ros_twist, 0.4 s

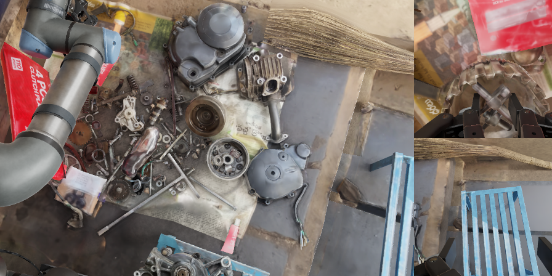R 370 -459 446, 50 1 -87, 2 -100 -1, 88. L 697 581 51, 1 7 -100, -89 45 2, 34. Camera 265 75 1532, 16 4 -99, 27 -96 0

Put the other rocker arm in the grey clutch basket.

right_twist: {linear: {x: 0.000, y: 0.000, z: 0.000}, angular: {x: 0.00, y: 0.00, z: 0.00}}
right_gripper: {position: 0.088}
left_twist: {linear: {x: 0.001, y: 0.000, z: 0.003}, angular: {x: 0.00, y: 0.00, z: 0.00}}
left_gripper: {position: 0.049}
